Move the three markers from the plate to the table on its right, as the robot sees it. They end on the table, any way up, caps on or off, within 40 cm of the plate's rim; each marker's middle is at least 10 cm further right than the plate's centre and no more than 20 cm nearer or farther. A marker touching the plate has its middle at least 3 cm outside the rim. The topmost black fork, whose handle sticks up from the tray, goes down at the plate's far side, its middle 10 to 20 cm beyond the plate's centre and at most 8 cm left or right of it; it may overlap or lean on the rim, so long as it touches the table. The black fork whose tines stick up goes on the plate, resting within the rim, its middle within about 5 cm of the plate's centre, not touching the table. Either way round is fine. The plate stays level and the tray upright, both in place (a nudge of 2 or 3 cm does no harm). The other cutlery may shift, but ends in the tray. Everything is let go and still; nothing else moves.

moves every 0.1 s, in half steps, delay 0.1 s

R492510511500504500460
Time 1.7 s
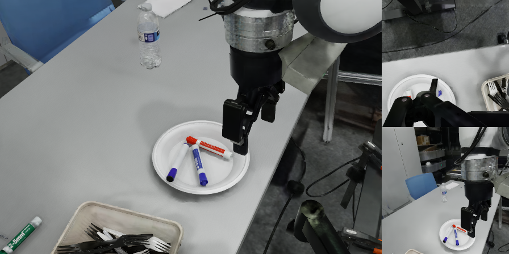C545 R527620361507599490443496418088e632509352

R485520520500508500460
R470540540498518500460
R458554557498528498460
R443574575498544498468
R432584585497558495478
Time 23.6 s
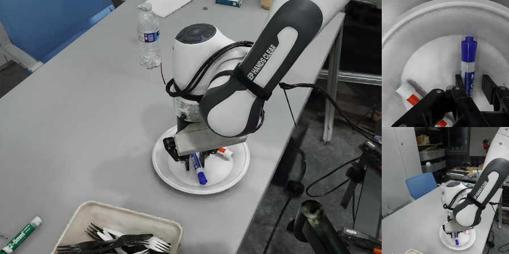C545 R503683402500600500403500475032e580535375

R506500499
R506500499
R504500499
hold
hold
hold
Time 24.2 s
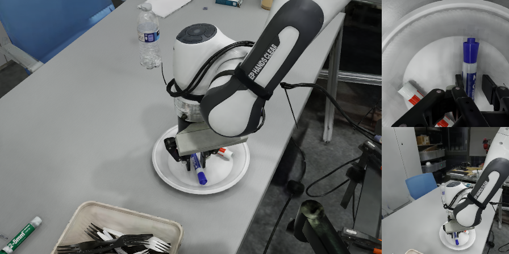C545 R504683402500600500403500475032e581534375

hold
R498500500500498500468
R498500500500496500468
R498500500500496500473
R498500500500496500482
R498500500500496500483
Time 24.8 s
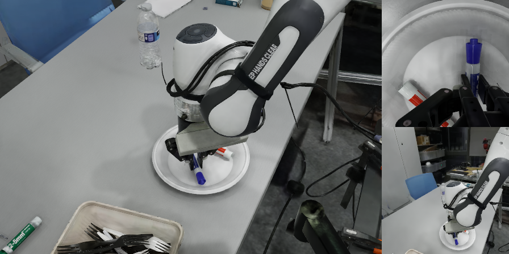C545 R504683402500600500403500474017e581534375

R498500500500498500483
R498482500
R498464500
R505434511500494500490
R515412524500492502490
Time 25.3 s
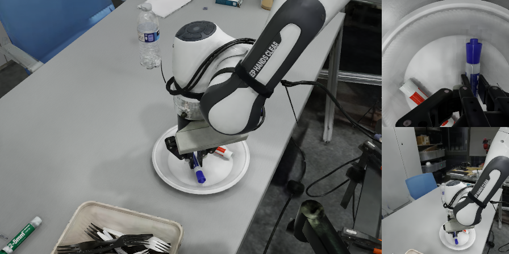C545 R504681402501600500403501474017e582533375

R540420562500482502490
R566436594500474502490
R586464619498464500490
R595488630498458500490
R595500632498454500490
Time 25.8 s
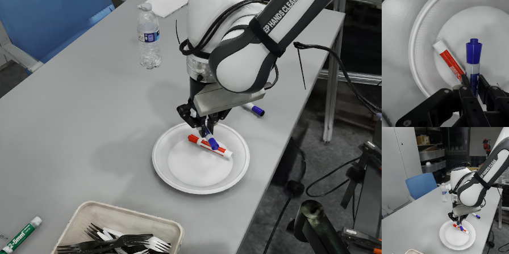C545 R512668417500600501408500460017e591526378

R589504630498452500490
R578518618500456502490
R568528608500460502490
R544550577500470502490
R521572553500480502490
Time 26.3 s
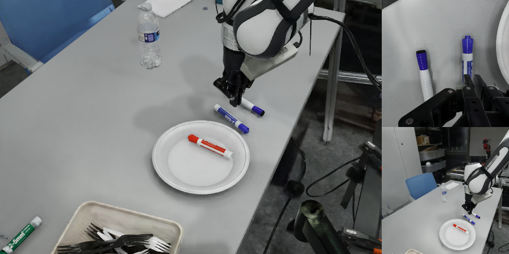C545 R531669442501600500422501438005e598526387

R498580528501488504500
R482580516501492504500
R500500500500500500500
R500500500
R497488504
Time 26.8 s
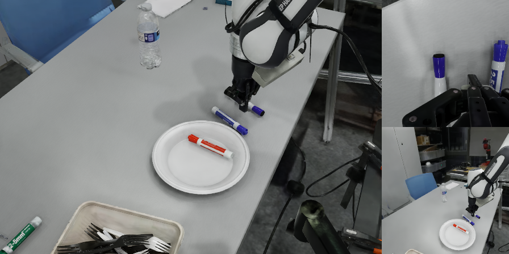C545 R536677445502600498426501433000e596529392

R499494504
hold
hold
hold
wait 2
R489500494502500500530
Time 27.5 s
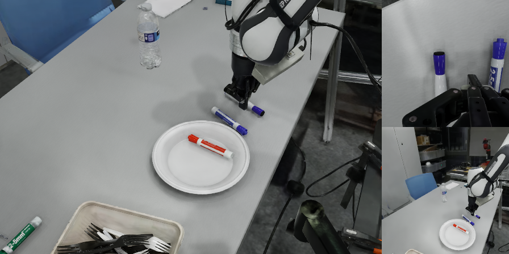C545 R535676445502600499426501433000e597529391

R476498487502502502530
R459498474502502502526
R446498466503502505516
R450498471503502505507
R456510480
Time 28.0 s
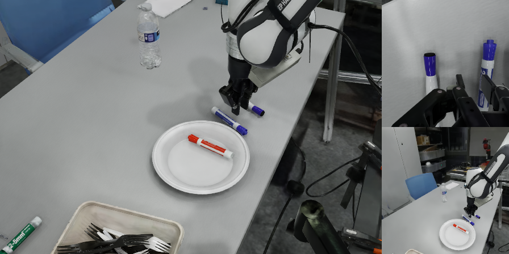C545 R532676441502600499426500433030e596529390

R467520491
R472530498
R476534501
R476538501
R477538503
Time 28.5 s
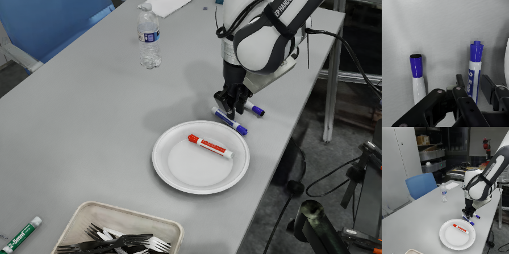C545 R530677439501600499426500433030e595529390

R475538505
R475536507
R475534507
R475528507
R475524509
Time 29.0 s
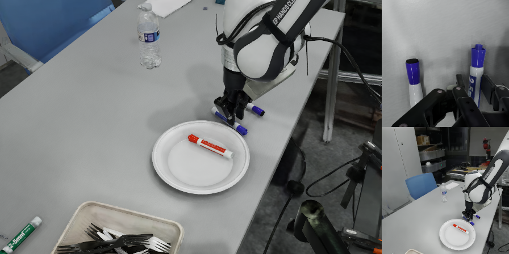C545 R530681438501600499426500433030e593531391

R475518509
R475516509
R475516509
R475516509
R479516507
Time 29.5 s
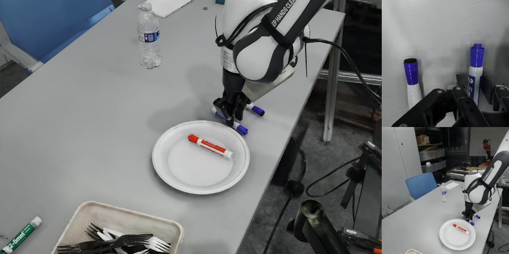C545 R529682438501600499425500433030e592532391

R485512506
R493508505
R499502506
R503498505
R504494503
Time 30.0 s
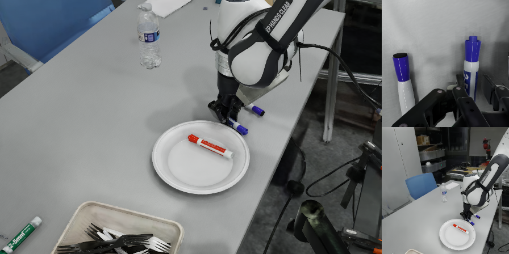C545 R526685439500600500425500434030e590534392

R504496499
R503496496
R503496496
R503496496
R504496499
R504496499
R504496499
R502496498
R503496496
R503496496
R503496496
R503496496
R505498497
R505498497
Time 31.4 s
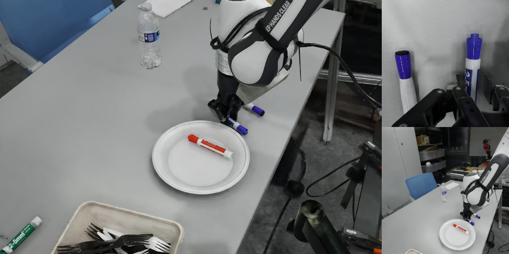C545 R526684439500600500425500434030e590534392

R505500497
hold
hold
hold
hold
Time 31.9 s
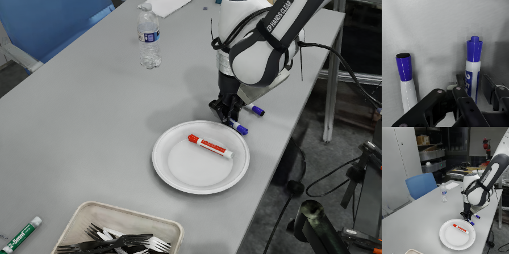C545 R527684439500600500425500434030e590534392

hold
R500502500
R500504500
R500506500
R498508500
R498510500
R498510502
R498512502
R498514502
R496516501
R495518503
R495516503
R495516503
R494516503
R493516505
R493516505
R493514505
R500500500
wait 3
R500500500500500500469
R500498500500500500469
R500498500500500500474
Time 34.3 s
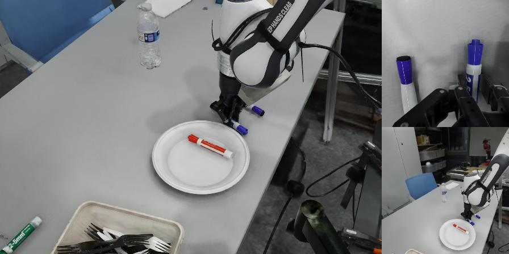C545 R527685439500600500425500434022e590534392

R500500498500500500483
R500500498500500500483
R500500498500500500483
R502484500
R502468500
R513458520
R527448538
R538464548498498500490
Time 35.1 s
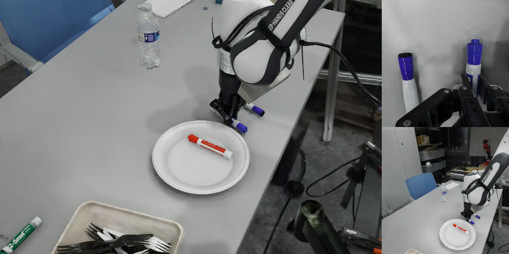C545 R527682440500600501425500434017e591533392

R543482550
R537504537496494497490
R525520522496494497490
R513526510496494497490
R503530505496496499490
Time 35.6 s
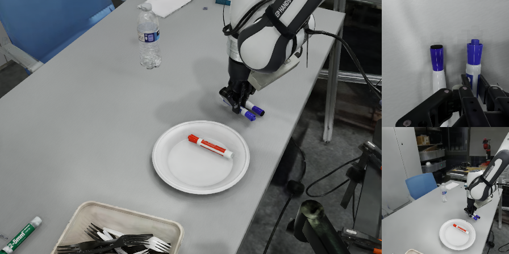C545 R533681447500600501425501434017e594532393

R499524506
R495516509
R492508511
R492504513
R492502513
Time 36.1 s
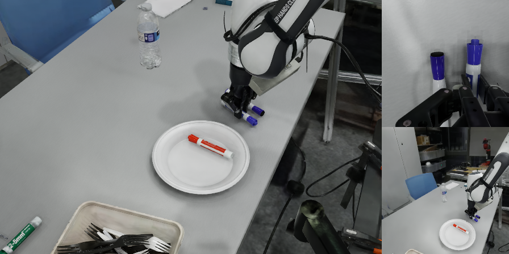C545 R534684446501600500425501434017e593533394

R492502513
R492502511
R491504509
R492504503
R492504499
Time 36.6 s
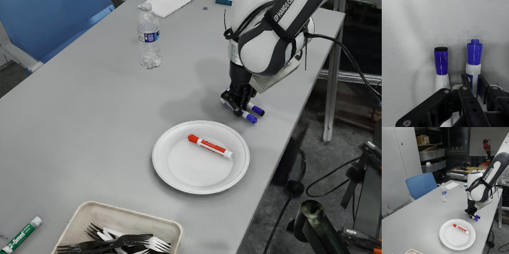C545 R534684448500600501426501433017e594533395

R495502495
R499500496
hold
hold
hold
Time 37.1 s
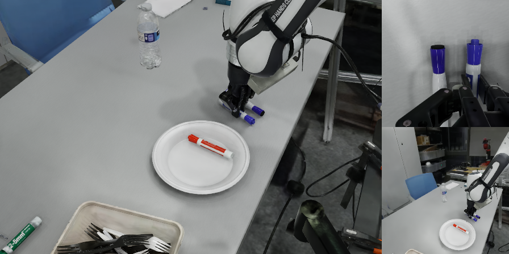C545 R533684448500600500426500433017e593534396

hold
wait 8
R500496500500500500515
R500496500500500500515
R500480500500500500515
R500462500500500500506
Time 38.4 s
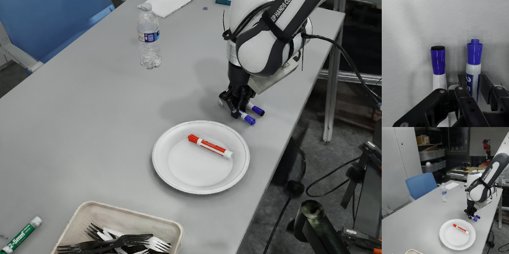C545 R533684447500600499426500433029e593534395

R495434489500496500500
R489414480500492500500
R466416443500484500500
R448428408502478500500
R435456376502472500500
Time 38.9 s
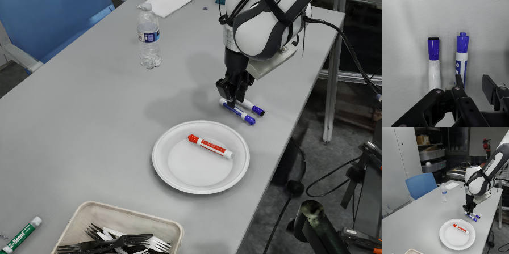C545 R529673445500600499429499430032e596529391

R429480357502468498500
R436512366503470496500
R444534383505474497500
R464558424505484497500
R478576457506490499500
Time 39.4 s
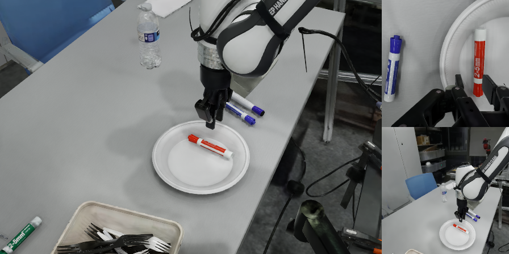C545 R515669420500600497445497417032e594526383

R488580486506498499500
R492578501506500501500
R491564507506502501500
R488552511508502501500
R486536512508504501500
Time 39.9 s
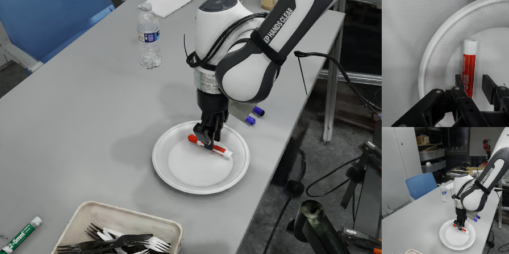C545 R514679415501600496448497415032e589531384

R486526512508504501500
R486520512508504501500
R486516510508504503500
R489516509508502501500
R489516509508502501500
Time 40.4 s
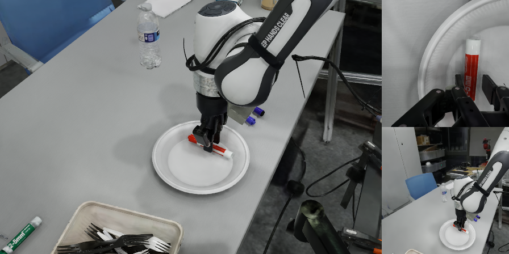C545 R514681416501600497448498415032e588532385

R491516507506504501500
R492514503
R496508501
hold
hold
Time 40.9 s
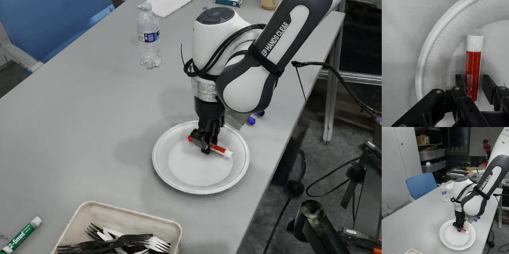C545 R513684416500600500447500415032e586534385

R500496502
R502496500
R502496498
R502496498
R502496498
R502496498
R502496498
R502496498
R502496498
R502496498
R502496498
R502496498
R502498498
R504498499
R504498499
R505500497
R505500497500500500467
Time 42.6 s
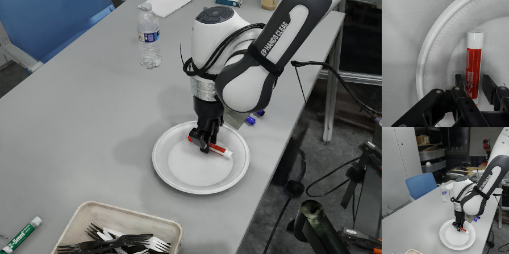C545 R512683417500600500446500416032e586534385

R505500497500500500467
R505500497500500500472
R505500497500500500482
R503500496500500500483
R502500498500500500483
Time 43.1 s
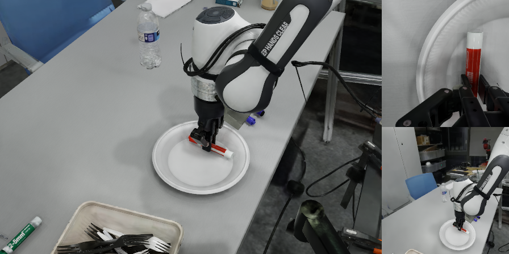C545 R512683417500600500446500416017e586534385

hold
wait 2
R498482500
R498464500
R507436511500504500490
R515414520500510500490
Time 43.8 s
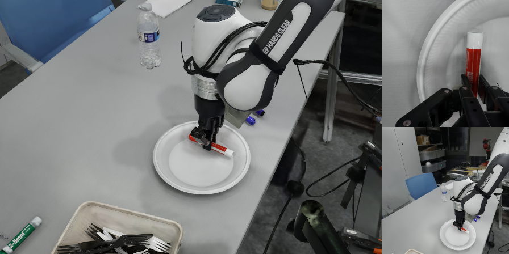C545 R512681417500600500447500416017e587532384

R541420556498522500490
R566434588498532500490
R580476608496536499490
R582514610496538501490
R560548579496530501490
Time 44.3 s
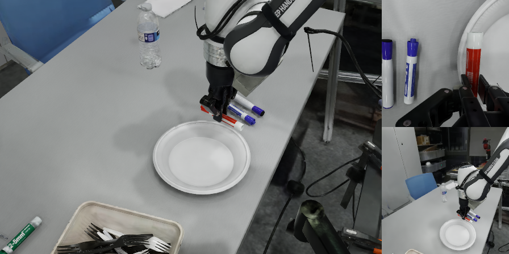C545 R521669430501600502435502424017e595526384

R536570549496522501490
R505576523497514504490
R488576511497508504490
R483564508497506504490
R481552509499506504490
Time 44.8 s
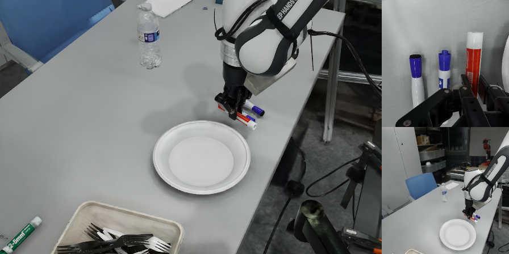C545 R530678437502600500428502431017e595529389

R478536513499506506490
R476524515499504506490
R476518515499504504490
R478516515
R478516515
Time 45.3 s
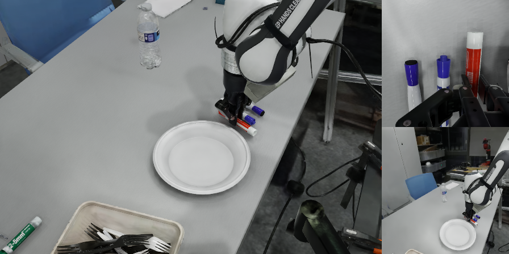C545 R530681437502600500427501432017e593531390

R478516515
R482516514
R486514510
R493508505
R498502502
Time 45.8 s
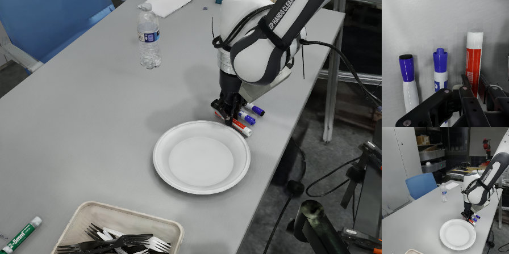C545 R527683439501600500425500433017e591533392

hold
R502496498
R504496499
R504496499
R504496499
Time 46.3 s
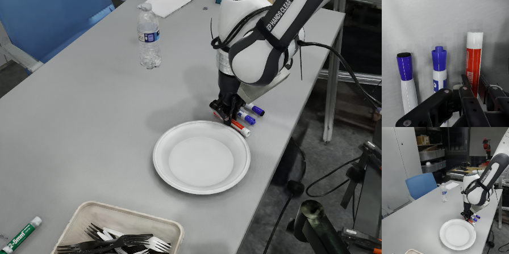C545 R527684439500600500426500433017e591534392

R502496498
R502496498
R502496498
R502496498
R502496498
R502496498
R502496498
R502496498
R502496498
R504498499
R505498497
R505500497
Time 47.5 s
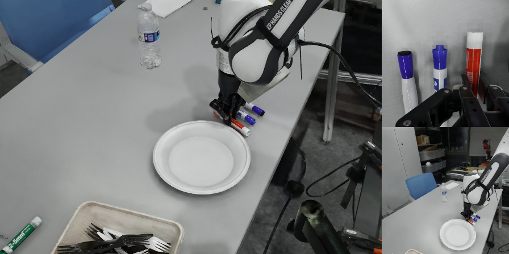C545 R527683439500600500426500433017e591534392

R505500497
R503500496
hold
hold
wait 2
R500500500500500500519
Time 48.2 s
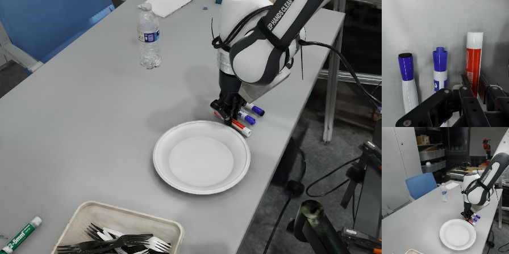C545 R527683439500600500426500433017e591533392

R500500500500500500519
R500482500500500500519
R500464500500500500509
R499432496500498500500
R499406492
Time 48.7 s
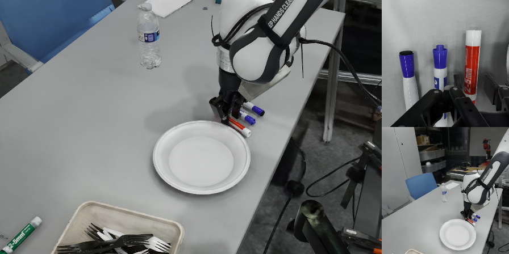C545 R527681439500600500426500433036e592532390

R481394459500486502500
R466392429499476504500
R445424389499462506500
R434456366501454506500
R427484355501446506500
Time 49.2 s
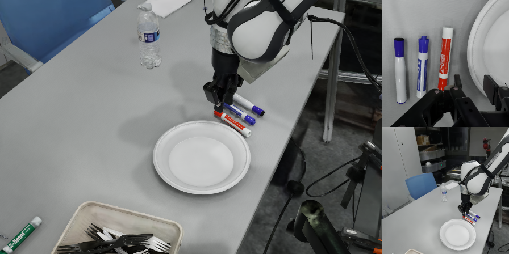C545 R520664430497600501436499423035e598524382

R425498358501442508500
R420502368503436510500
R418502376504432513500
R414502379506432513500
R412504379506430513500
